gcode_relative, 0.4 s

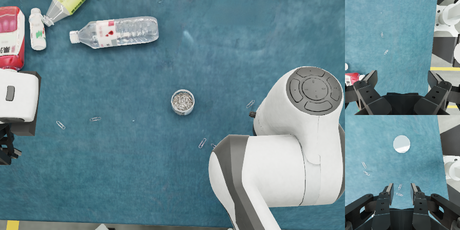R 349 -199 204, 1 -1 -100, -97 22 -1, 30. L 333 253 306, -1 -1 -100, -100 -3 1, 85. Camera 169 -29 1013, 27 1 -96, 5 -100 0

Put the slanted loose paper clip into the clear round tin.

T1 G91 G1 X8.7 Y19.8 Z-39.8 A-0.4 B-0.2 C-5.3 S29.8
